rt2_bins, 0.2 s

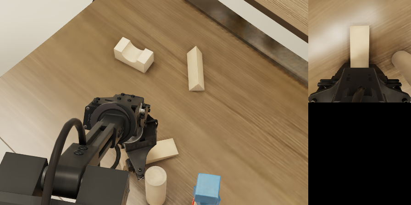R 233 145 13, 1 0 -100, -50 -87 -1, 28. Camera 37 -85 749, 35 32 -88, 68 -73 0

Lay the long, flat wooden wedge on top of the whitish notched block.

0 128 128 130 129 129 126 255
